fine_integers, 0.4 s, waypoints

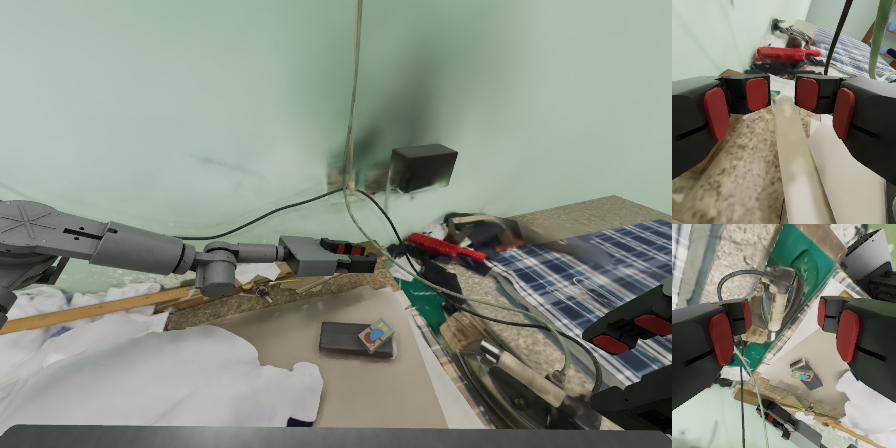R 291 -420 217, 8 12 -99, -79 61 1, 106. L 693 -105 84, 38 -85 -37, -86 -47 19, 3. Base. Camera 131 -1 608, 82 1 -58, 1 -100 0
29058,-41995,21742,-13312,27015,1136,10600,69262,-10526,8376,19126,-9715,11267,293,0,0,0

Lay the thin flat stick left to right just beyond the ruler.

28988,-41936,21759,-13307,27008,1148,10599,62231,-6580,13376,19863,-6909,8893,0,0,0,0
